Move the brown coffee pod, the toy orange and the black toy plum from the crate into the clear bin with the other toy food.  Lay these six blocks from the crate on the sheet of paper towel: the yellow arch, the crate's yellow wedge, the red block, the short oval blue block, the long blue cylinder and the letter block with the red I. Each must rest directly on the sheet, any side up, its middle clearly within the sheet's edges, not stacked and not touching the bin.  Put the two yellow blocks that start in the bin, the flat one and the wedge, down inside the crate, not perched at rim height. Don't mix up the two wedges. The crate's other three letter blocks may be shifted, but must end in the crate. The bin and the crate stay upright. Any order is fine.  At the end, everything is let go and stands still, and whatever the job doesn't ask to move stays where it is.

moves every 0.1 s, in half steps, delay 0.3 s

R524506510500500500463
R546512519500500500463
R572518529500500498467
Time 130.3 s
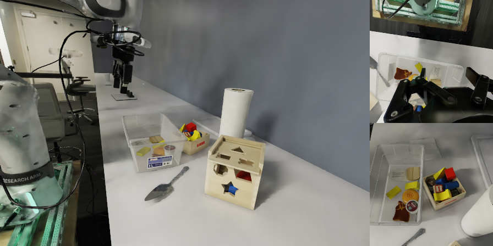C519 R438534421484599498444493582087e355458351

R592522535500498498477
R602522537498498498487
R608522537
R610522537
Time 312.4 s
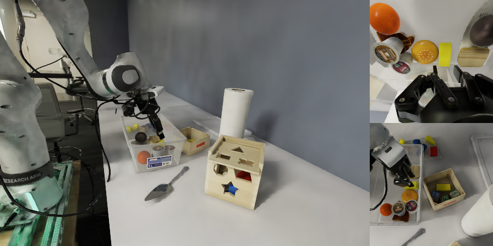C519 R477582430536593505463509592041e385450371

R498502504
R498502502
R496504500
R496502498
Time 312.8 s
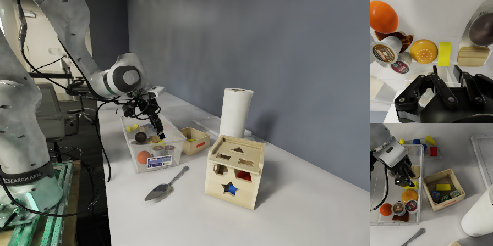C519 R478582431537593506463509592041e385450371

R494502498
R496500498
hold
hold
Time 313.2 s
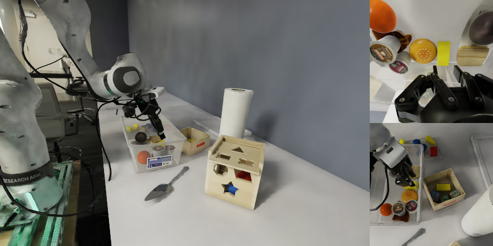C519 R478582431537593507462508592041e386450372

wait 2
R502502500
R504508500498498500500
R506512502
R508518502
R508522504
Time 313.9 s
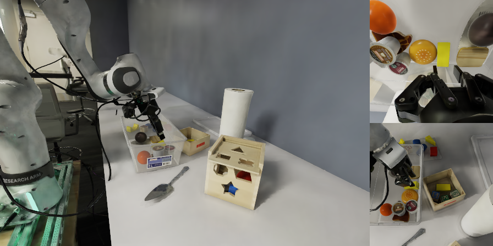C519 R477582431537593507462508592041e386450372

R510520504
R510522506
R512522508
R514518508
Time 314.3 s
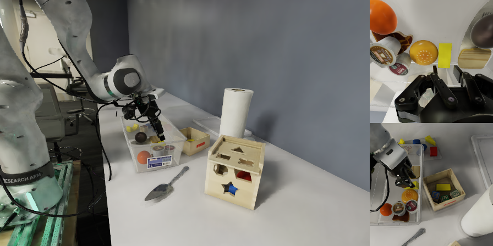C519 R478584431537593507462509592041e387450373

R516520510
R518520510
R516518510
R514516510
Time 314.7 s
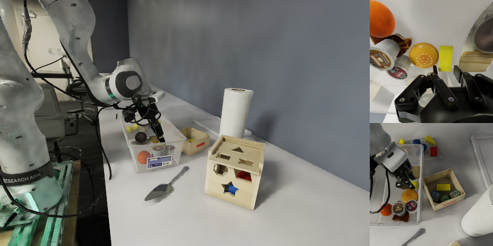C519 R478586430537593507462509592041e390451374

R514512508
R512508508
R512504508
R510504508
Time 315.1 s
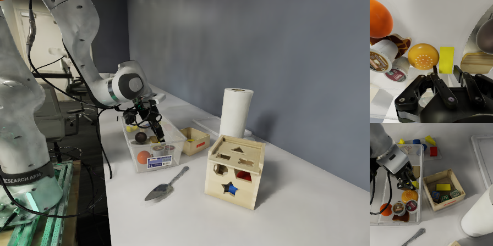C519 R478589431537593507462509592041e392451375

R510502508
R510502508
R510502506
R506504504
R502502502
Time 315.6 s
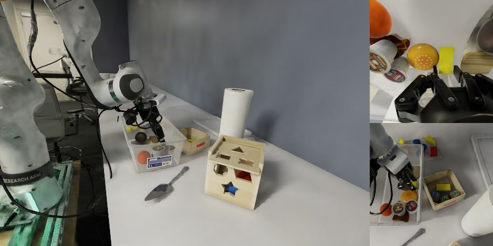C519 R479589431537593507462508592041e393451376

R500502500498500502460
R498500498498500502460
R496498498498500502463
R496498496498500502471
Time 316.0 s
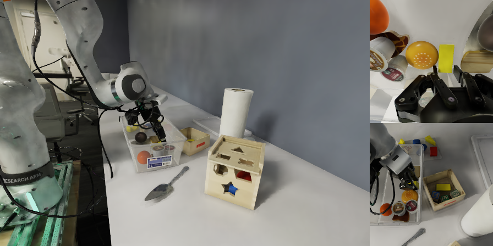C519 R480589432536593507461508592039e395451376

R496498496498500500471
R496498496498498500471
R496498496
R496498496
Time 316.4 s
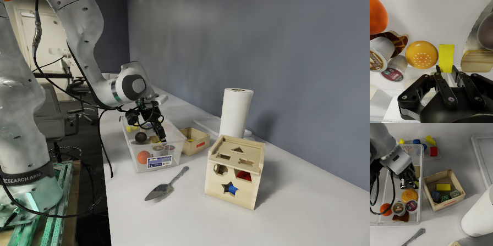C519 R480589432536593507462508592029e395451376

R496498498
R496498496
R496498496
R496498496
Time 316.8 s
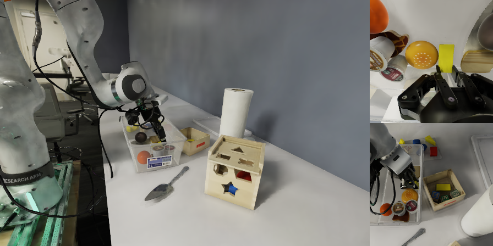C519 R480589432536593507461508592029e395451376

R498498496
hold
hold
hold
